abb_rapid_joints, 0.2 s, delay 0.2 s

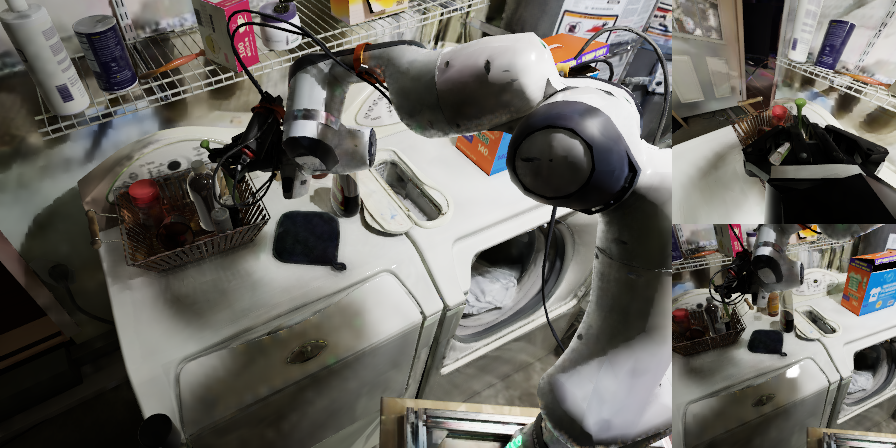R joints 22 26 37 -102 125 163 21, 444 663 259, 23 93 -29, 96 -18 20, 9. Camera -273 352 850, 68 6 -73, 8 -100 -1
MoveAbsJ [22.0,26.2,36.9,-101.6,125.1,162.5,20.9], vmax, fine, tool0;
g_MoveTo 9.0;

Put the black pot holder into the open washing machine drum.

MoveAbsJ [22.0,27.4,37.1,-100.2,124.9,162.7,20.8], vmax, fine, tool0;
g_MoveTo 0.4;
